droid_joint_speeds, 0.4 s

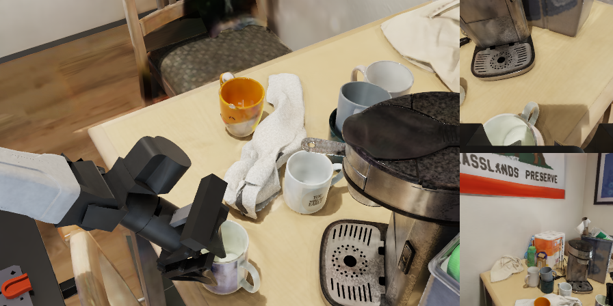R joints 2 97 52 -2 30 38, 405 -48 77, 61 -48 -63, -69 -71 -14, 42. Camera 217 -438 805, 32 59 -74, 88 -48 0

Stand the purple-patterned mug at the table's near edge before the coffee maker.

[-0.02, -0.18, 0.16, -0.33, -0.02, -0.02, 0.43]
